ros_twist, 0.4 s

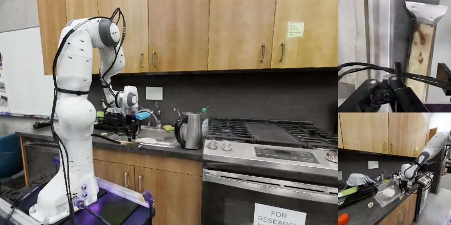R 451 113 170, 1 1 -100, -98 -17 -1, 48. Camera -374 -591 501, 88 45 -14, 46 -89 0

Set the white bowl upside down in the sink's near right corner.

twist: {linear: {x: 0.101, y: -0.024, z: 0.002}, angular: {x: 0.17, y: -0.32, z: 0.44}}
gripper: {position: 0.048}
